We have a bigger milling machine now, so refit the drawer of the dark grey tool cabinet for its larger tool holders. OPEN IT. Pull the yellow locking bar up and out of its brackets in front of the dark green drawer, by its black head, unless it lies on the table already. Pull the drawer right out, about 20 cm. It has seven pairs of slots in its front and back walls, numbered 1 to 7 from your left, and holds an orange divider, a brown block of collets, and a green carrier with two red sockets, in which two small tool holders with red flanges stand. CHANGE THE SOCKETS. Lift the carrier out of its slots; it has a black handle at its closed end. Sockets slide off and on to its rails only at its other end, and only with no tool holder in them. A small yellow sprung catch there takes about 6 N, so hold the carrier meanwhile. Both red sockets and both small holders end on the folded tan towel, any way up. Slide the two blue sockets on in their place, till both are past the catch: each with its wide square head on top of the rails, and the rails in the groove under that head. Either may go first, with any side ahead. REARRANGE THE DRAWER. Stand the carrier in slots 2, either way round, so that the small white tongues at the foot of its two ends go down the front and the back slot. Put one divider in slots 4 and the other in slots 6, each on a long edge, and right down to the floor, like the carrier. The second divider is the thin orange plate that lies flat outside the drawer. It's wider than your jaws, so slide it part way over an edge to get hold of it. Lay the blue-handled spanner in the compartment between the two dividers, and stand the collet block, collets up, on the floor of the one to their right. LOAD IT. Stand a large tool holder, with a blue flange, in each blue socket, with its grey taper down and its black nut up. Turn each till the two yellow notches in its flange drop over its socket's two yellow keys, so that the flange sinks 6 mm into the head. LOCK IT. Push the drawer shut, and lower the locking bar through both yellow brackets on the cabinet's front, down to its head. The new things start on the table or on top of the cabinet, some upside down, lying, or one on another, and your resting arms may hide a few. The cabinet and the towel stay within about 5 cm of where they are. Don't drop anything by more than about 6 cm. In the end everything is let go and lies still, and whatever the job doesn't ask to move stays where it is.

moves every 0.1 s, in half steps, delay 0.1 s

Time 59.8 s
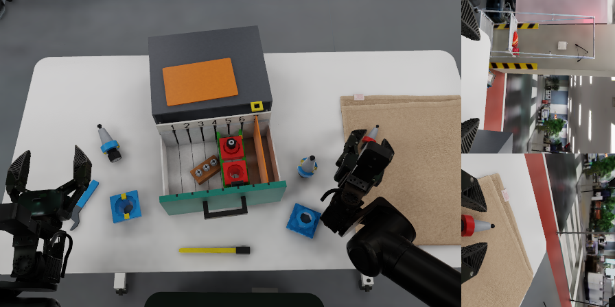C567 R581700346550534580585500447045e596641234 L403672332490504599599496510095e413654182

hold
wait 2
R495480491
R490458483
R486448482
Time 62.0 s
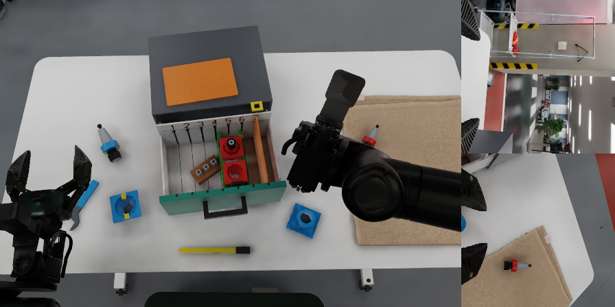C567 R540674334529581551589496456042e598605264 L403672332490504599599496510095e413654182

R461476507491496505500
R461482509491498505500e473464528
R444488503483494506500e460458535
R429476513483492508500
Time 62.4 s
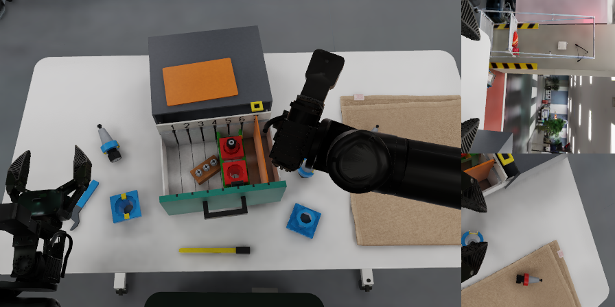C567 R531671335524587543591496459041e592601269 L403672332490504599599496510095e413654182

R431488511479492509500
R429496509479490509500
R435496510481492508500e447466529
R437508508481492508500e445466527
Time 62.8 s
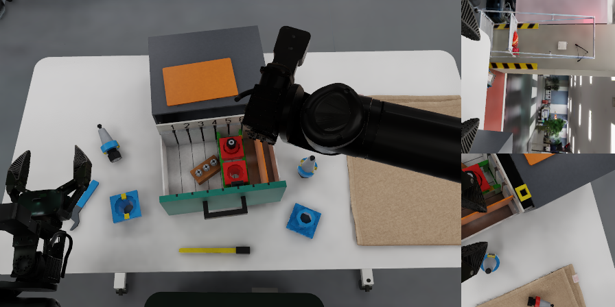C567 R516670335515594530594496466041e582597276 L403672332490504599599496510095e413654182

R443514509483490508500
R446522503483490508500
R470512504488496503500
R474514503492498503500
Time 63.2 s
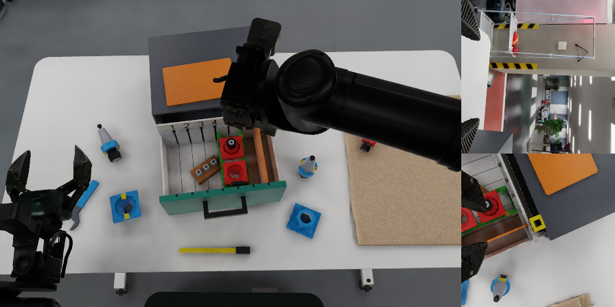C567 R503673336508598519596498473041e571594280 L403672332490504599599496510095e413654182

R474518501493496505500
R471520496491494505500
R480514499492496503500
R482510500494498503500
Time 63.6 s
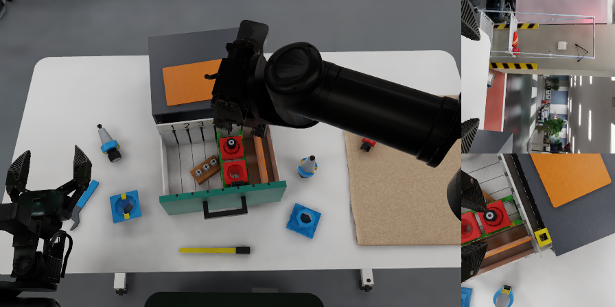C567 R499676336505599514597499476041e566595281 L403672332490504599599496510095e413654182

R486508500
R488508500496498502500
R486508500494498503500
R488508500
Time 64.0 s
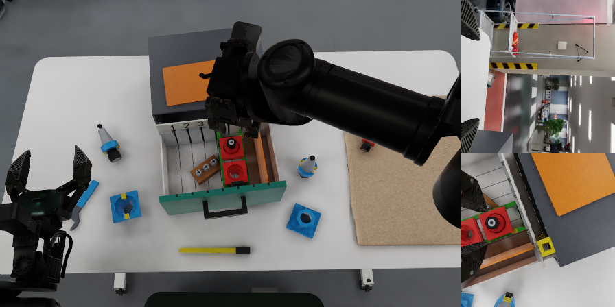C567 R496678336503599511597500477041e563596282 L403672332490504599599496510095e413654182

R488508500496498502500
R492504499
hold
hold
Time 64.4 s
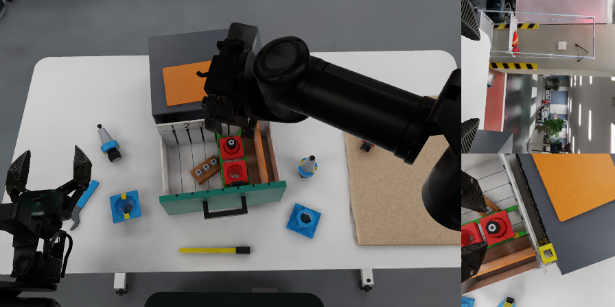C567 R494679336502600509598500478041e560597282 L403672332490504599599496510095e413653181

hold
R500522498500498498500 L518516482492498499500
R499542496500496498500 L538530463482496498500
R501550494500494498500 L547534458479496497500
R504542498 L547530458481496496494
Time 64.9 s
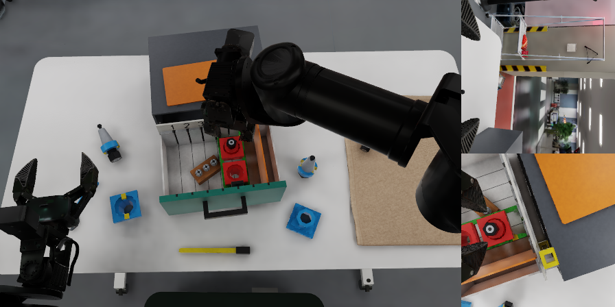C567 R494685335502600509598500480041e559599282 L408676326487514598599496513095e413652177

R502536500 L547534456479496497494e490482471
R502532500e489526495 L545532458482496498494e485482478
R504518499e494520497 L547532460482498498493
R500506498 L551536455477496497495
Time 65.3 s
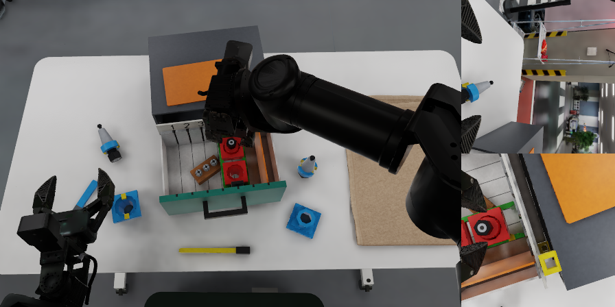C567 R494691335502600509598499481041e557602281 L416683318484527595598497517088e414649172

L545530460479496497500
R502500502500500498460 L547528460481496496500
R502500502500500498460 L547534456479496497500e501496492
R500500500500500500468 L547532458481496496500e497496494
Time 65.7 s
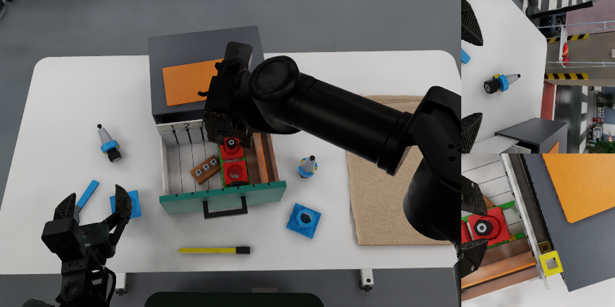C567 R494691335503600509598499481021e557603281 L424690309481542589598498522085e416649169

R500480500500500500480 L545530460482498498500
R500460500500500500480 L549534457479496497500
R499454504500500500480 L545530460481496496500
R499444504 L530514480492498497500e495502505
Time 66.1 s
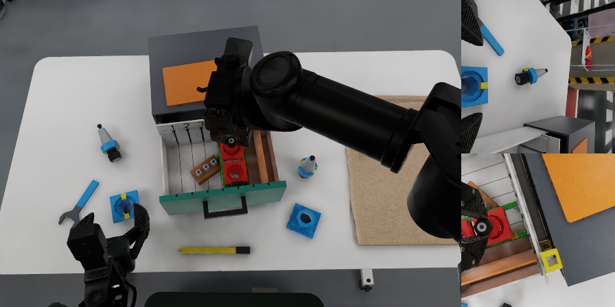C567 R494687335503600508598499481021e558601281 L431696302479552583597500525085e417649169

R498430502 L511502495e479498509
R497422504 L502500502
R509428507517500504490
R521434507531500508490
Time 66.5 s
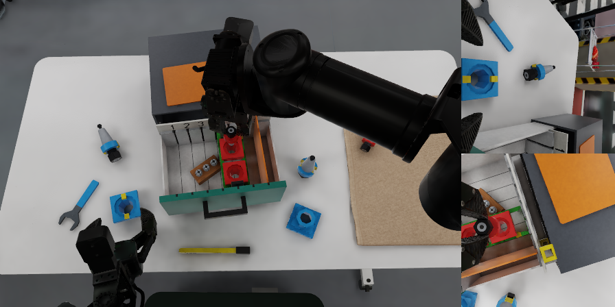C567 R495674335503599510598499481021e562596281 L434697300479554581597500525085e416649169

R537444505531496508490
R547450502527494505490 Le485498506
R549458508525496503490 Le483498508
R553466507523496503490
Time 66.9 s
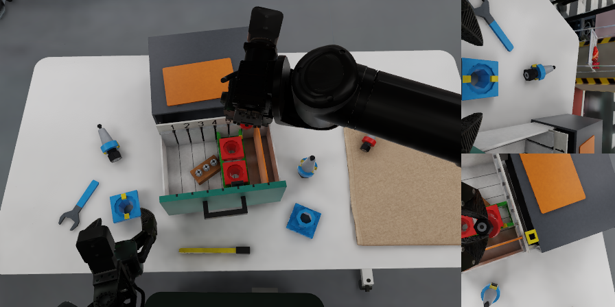C567 R503663337499595530598507483021e579592277 L434697300479554581597500525085e415649170

R560472509522498501490e570476467
R568474510522498501490e570476461
R543482505514498500490
R547492504512500498490
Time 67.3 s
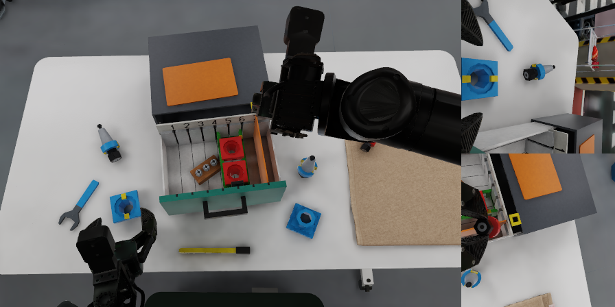C567 R516658339497589545598511486021e594589270 L434697300479554581597500525085e414648170

R556492509518498498490
R576494511520500497490
R545498504512500500490
R545504502510500499490
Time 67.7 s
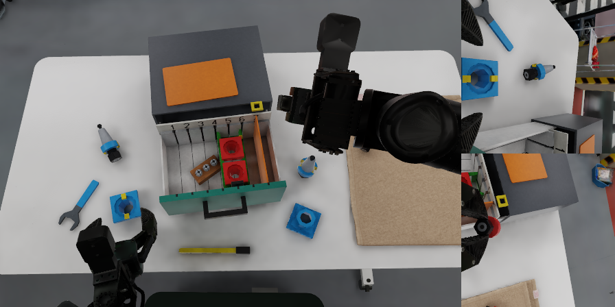C567 R528656341497583555599511487021e603589263 L434697300479554581597500525085e413648170

R557506507516500496490 Le489498505
R575510507516502496490 Le489498505
R544510500510502499490
R547512502510502497490
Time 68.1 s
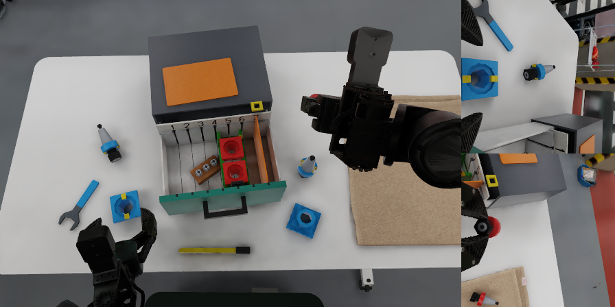C567 R539657343499577563599511488021e610590255 L434697300479554581597500525085e412648171

R555516505513502494490
R575522505515506494490
R542516501508502497490
R544522500508504497490
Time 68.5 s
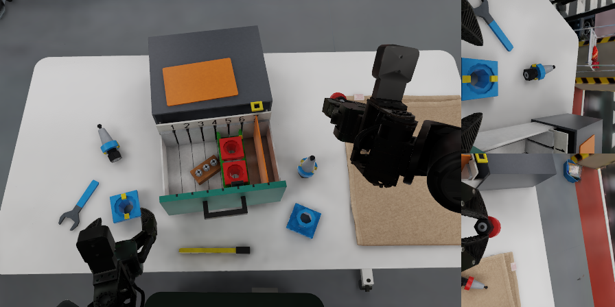C567 R550660344503572570599509487021e615592248 L434697300479554581597500525085e412648171

R555524507513504494490
R573536501513506492490
R544524498508504497490e513520472
R542526499508506497490e509522475
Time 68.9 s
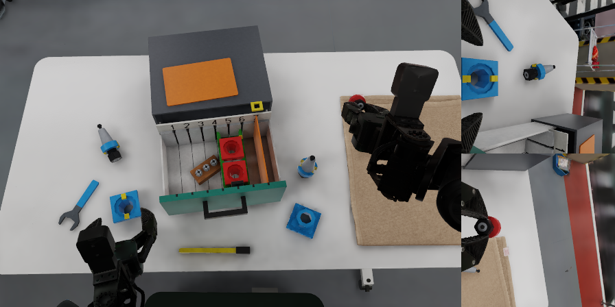C567 R560664345507565576599506486021e618594243 L434697300479554581597500525085e412648171

R553528503513506494490
R569540501513508492490
R546532498507506495490
R544532498507508495490
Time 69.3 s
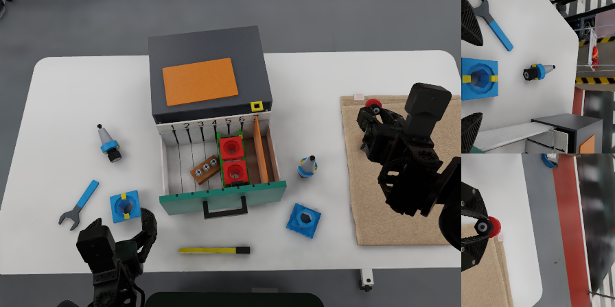C567 R571670345513558580598504482021e620599238 L434697300479554581597500525085e412648171

R553534501513508494490
R564550496513510492490
R544536494507508495490
R540536497507508495490
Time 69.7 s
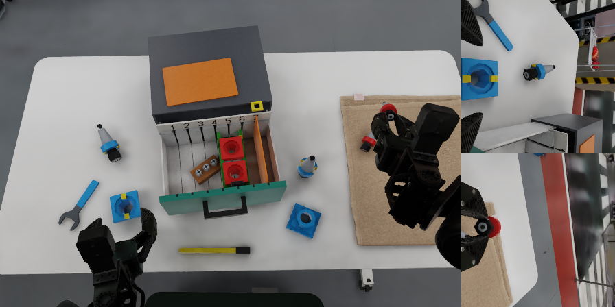C567 R580676345519550584597502477021e620602237 L434697300479554581597500525085e412648171

R549536502515510494490
R564556494515512492490
R542542495507508493490
R538540495505508495490
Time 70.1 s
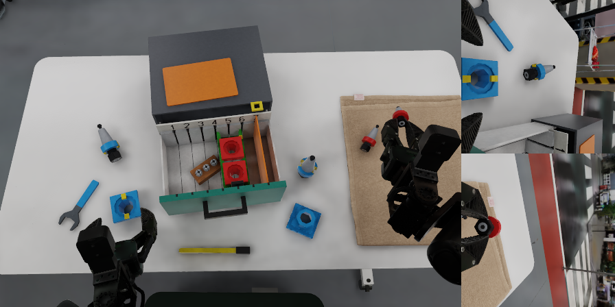C567 R589683345526542587596501471021e618607237 L434697300479554581597500525085e412648171

R544538500512508497490
R558556493511510493490
R539538493505508495490
R528536496e491526493
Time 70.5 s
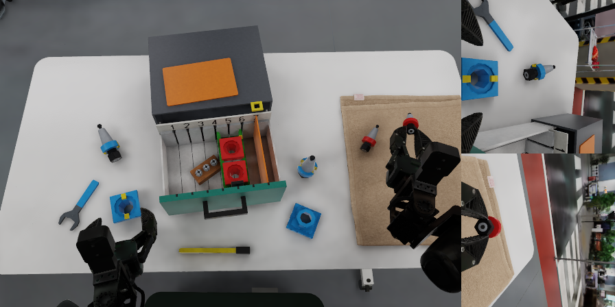C567 R597691345532535588594500466021e615613238 L434697300479554581597500525085e412648171

R526532501e493524491
R530538496
R522526497
R512522500
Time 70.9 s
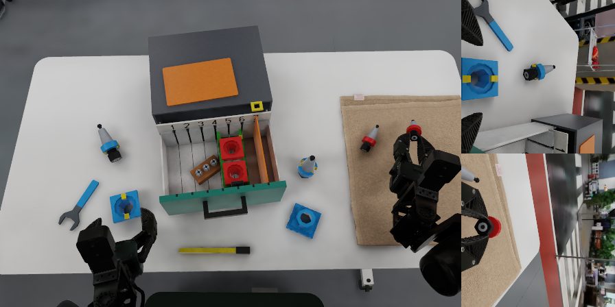C567 R603698344533535588594500465021e613618238 L434697300479554581597500525085e412648171

R504520501
R500518502
R502510502
R502510502
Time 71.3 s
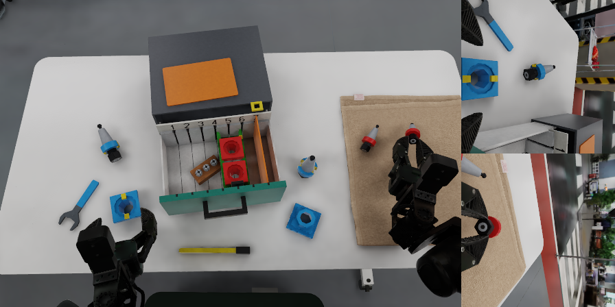C567 R603701344533535588594500465021e612620238 L434697300479554581597500525085e412648171

R502512502
R502514500
R502514500
R502510502
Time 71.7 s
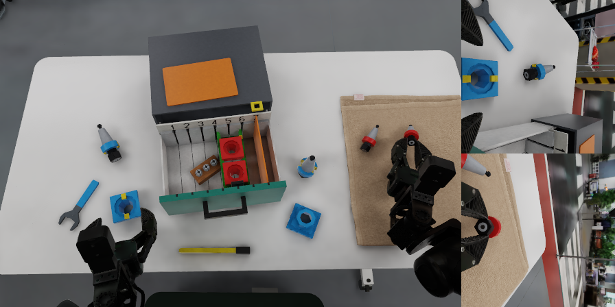C567 R603704344533535588594500465021e611622238 L434697300479554581597500525085e412648171

R500504502
hold
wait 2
R502498502502500500526
R502498500502500500526
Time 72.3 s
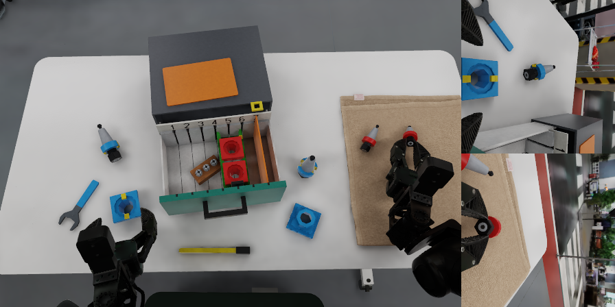C567 R603705344533534588594500465022e610623239 L434697300479554581597500525085e412648171

R500500500500500500524
R498502500500500500511
hold
hold
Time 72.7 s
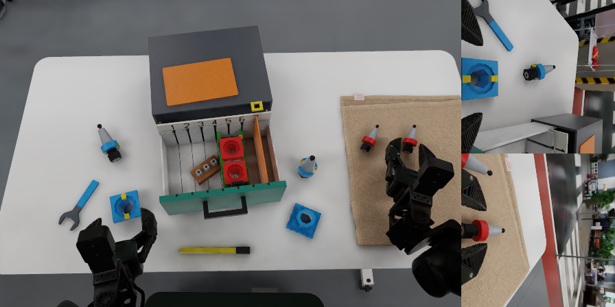C567 R603704344533534588594500465045e610622239 L434697300479554581597500525085e412648171

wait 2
R499480490
R494458481
R489448479
R485448480
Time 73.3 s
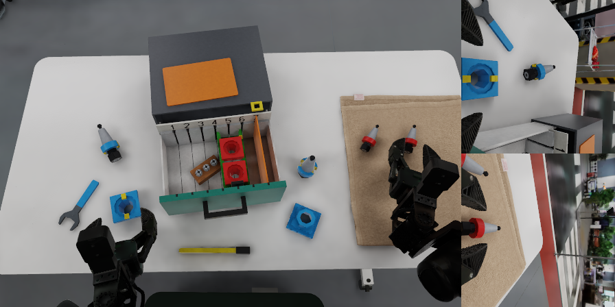C567 R603698341534533588593500464045e613619237 L434697300479554581597500525085e412648171

R491470489 L497522506
R494490499 L496544513498496500500
L496556515
L500552516
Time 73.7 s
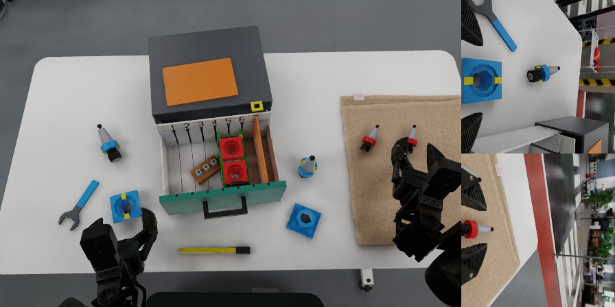C567 R602694340533533588593500464045e616616235 L433704302477555580596500527085e414650173

L498542512
L499534510
L501518506
L502506502e495500505
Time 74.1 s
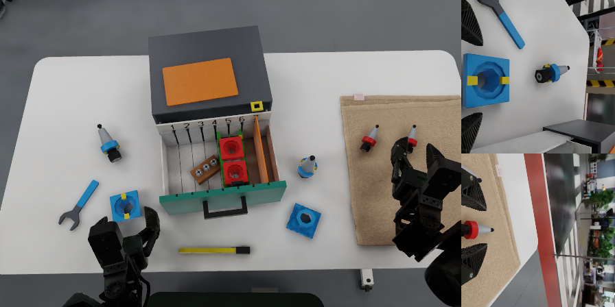C567 R602694340533534588594500465045e616616235 L432710304477555580596501527085e415652175

L502500502502500498460e492498503
L500500500500500500460
L502502500500500500460
L502500500500500500460
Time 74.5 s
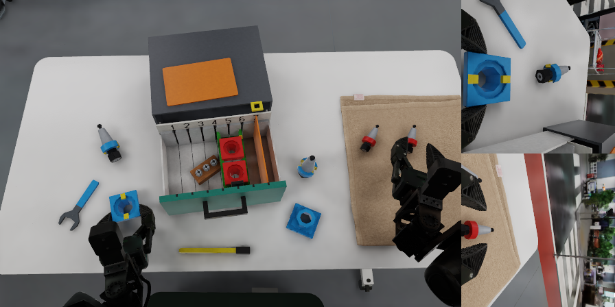C567 R602694340533534588594500465045e616616235 L433711304477555580596500527064e414652176

L502500500500500500460
L502500500500500500460
L500490500
L500480500
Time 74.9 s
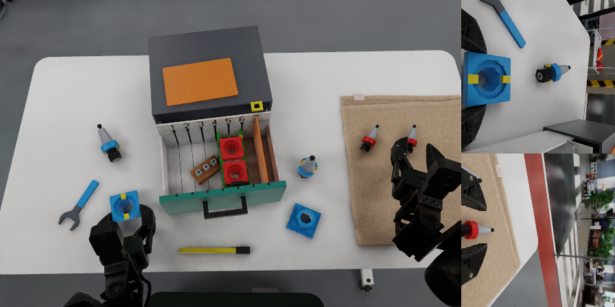C567 R602694340533534588594500465045e616616235 L433711304477555580596500527064e414652176

L498462500
L496452501
L493438511500502500490
L490430517498506500490
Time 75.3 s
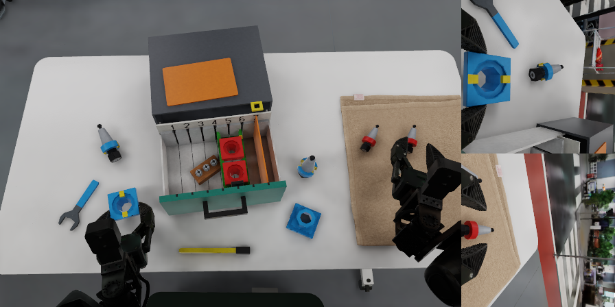C567 R602694340533534588594500465045e616616235 L434704304478556580596500527064e413651176

L487430522
L492432529500506502490
L499432536498510500490
L496422545500510500490
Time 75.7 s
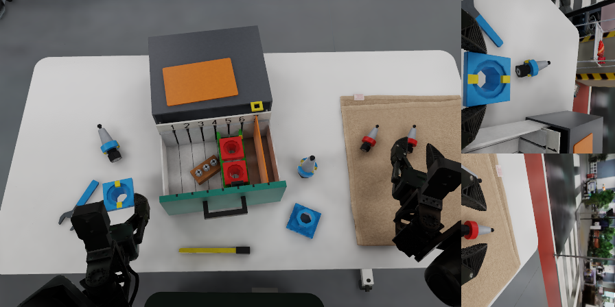C567 R602694340533534588594500465045e616616235 L434691308484559579598500520064e410652182

L502426548500510500490
L511430551500512502490
L515430553500510502490
L521438556502510500490
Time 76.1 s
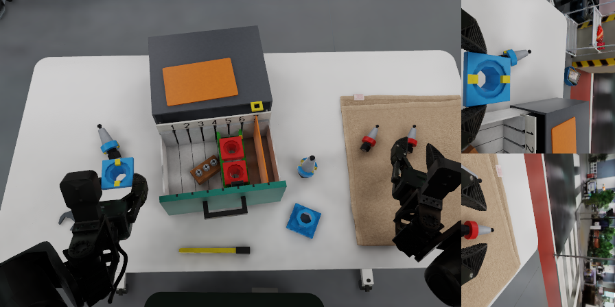C567 R602694340533534588594500465045e616616235 L437679316491561578599501511064e410656196

L530444559502510500490
L533452554500510500490
L542456557502512498490e501496587
L546466557502512500490e488486580
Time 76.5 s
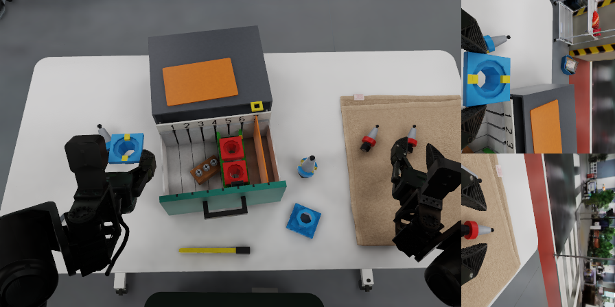C567 R602694340533534588594500465045e616616235 L445670327498562579600499503064e413657213

L543472555502512502490
L549478554502512502490
L551482552502512500490
L557484551502514500490e496478563
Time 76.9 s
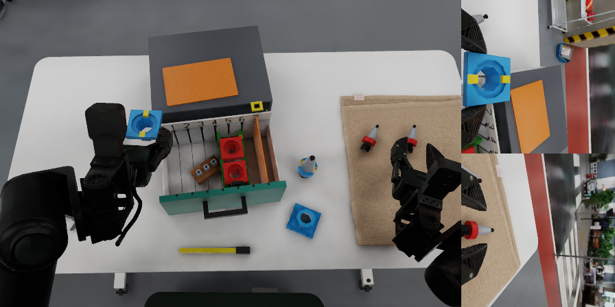C567 R602694340533534588594500465045e616616235 L453666336503561579600500496064e413655226

L553490554502512500490e491474560
L551494554502512502490
L551496552502512502490
L553498552504514499490
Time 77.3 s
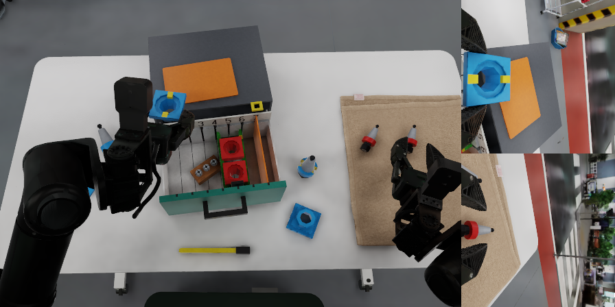C567 R602694340533534588594500465045e616616235 L464665346511560579599500486064e413651237

L555502553504514498490
L551506552504514499490
L551508552504514499490
L551512552504516499490
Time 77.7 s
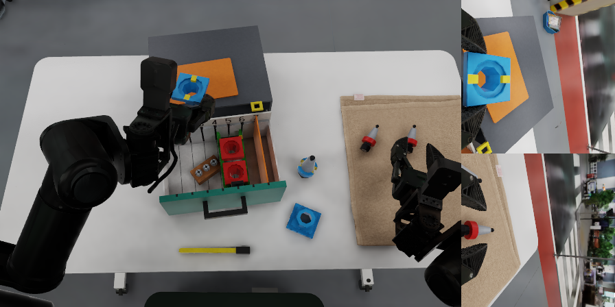C567 R602694340533534588594500465045e616616235 L475666356520558579597500476064e415647246

L549512550504516499490
L528506531504508499490
L521508526504506499490
L524514527502510500490
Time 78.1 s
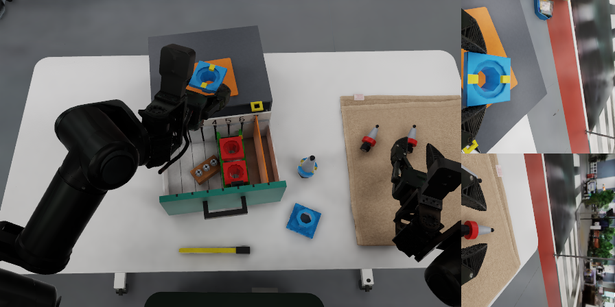C567 R602694340533534588594500465045e616616235 L483669365528556578594500467064e417643252

L522516527502510500490
L517510524502506500490
L510506513
L505506505
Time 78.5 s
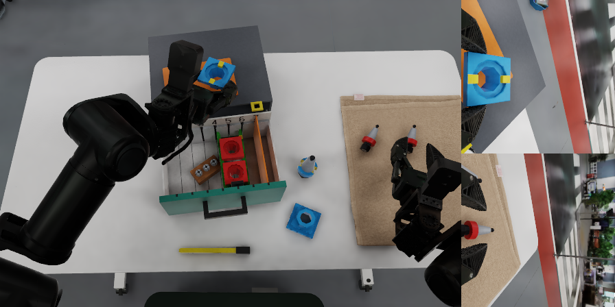C567 R602694340533534588594500465045e616616235 L487671369531555577593500462064e417642254

L501510504
L500516500
L500518500
L498516500
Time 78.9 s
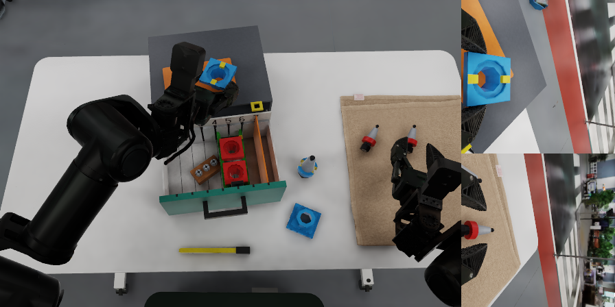C567 R602694340533534588594500465045e616616235 L487674369532555577593500462064e418642254

L498516500
L498512500
L498506500
Le490496501
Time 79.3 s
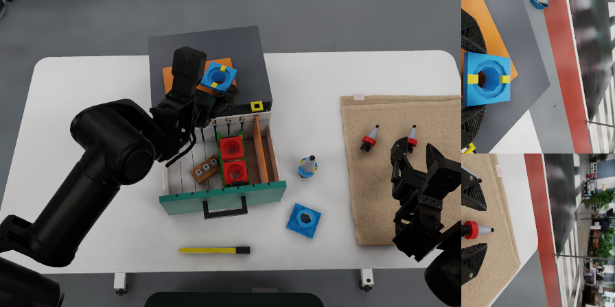C567 R602694340533534588594500465045e616616235 L487676369532555577592500462064e418642254

Le490496501
L492500503
L494498503
L496498502
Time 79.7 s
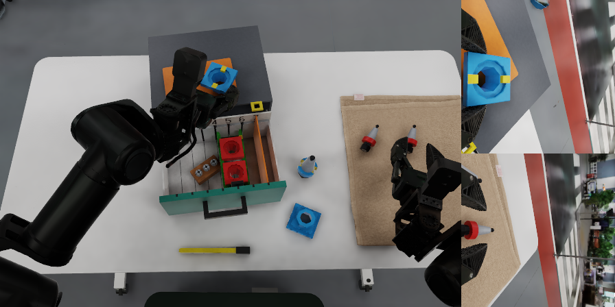C567 R602694340533534588594500465045e616616235 L487676369532555577592500462064e417642254

hold
hold
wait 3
L500500500500500500521
L500500500502500500521
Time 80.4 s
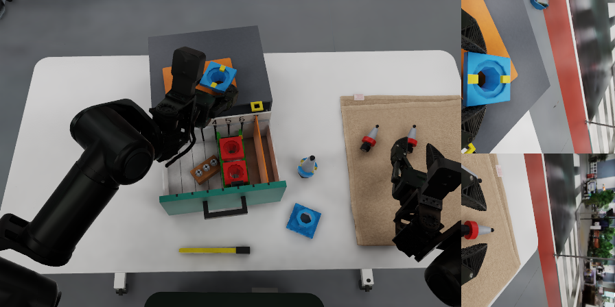C567 R602694340533534588594500465045e616616235 L487676369532555577593500462064e417642254

L500500500502500500519
L500504498500502500510
hold
hold
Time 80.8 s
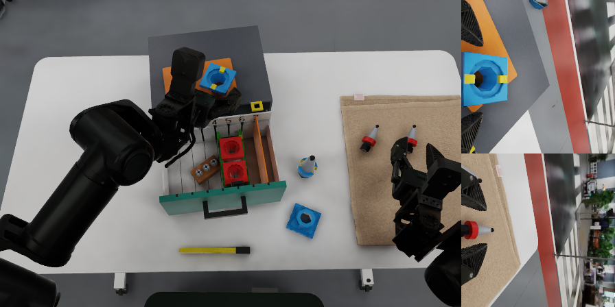C567 R602694340533534588594500465045e616616235 L487676369532554578592500462084e417642254

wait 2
L497474492
L494448485
L492430483
L490430485
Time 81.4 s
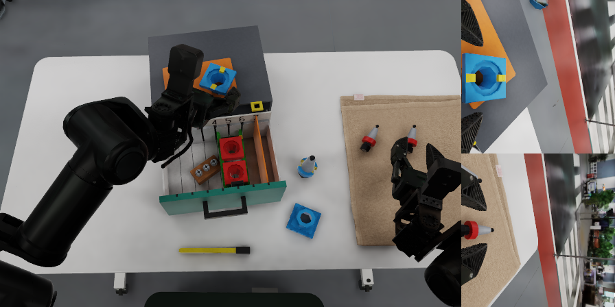C567 R602694340533534588594500465045e616616235 L486669366532555577592500462084e416641254

L498452470487502492500
L507474457474502483500
L511488446470500486487
L514500438468496490487
